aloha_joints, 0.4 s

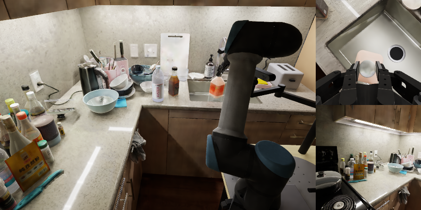R joints -259 -54 73 -118 -70 -63, 355 -704 339, 36 -10 -93, -26 -97 0, 30. Camera 102 535 808, 44 -73 -52, -85 -52 0
[-4.524, -0.948, 1.266, -2.064, -1.226, -1.094, 0.35]

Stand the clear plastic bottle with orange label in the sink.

[-4.524, -0.922, 1.308, -2.129, -1.228, -1.094, 0.00]
